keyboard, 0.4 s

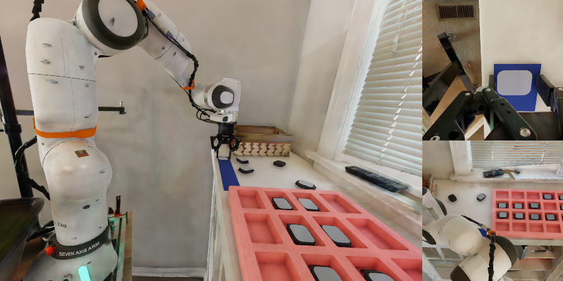R 78 274 750, -1 100 0, 100 1 3, 55. Camera 286, 2 26 97, 100 -7 0

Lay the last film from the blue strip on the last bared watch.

> w1 q1 x40
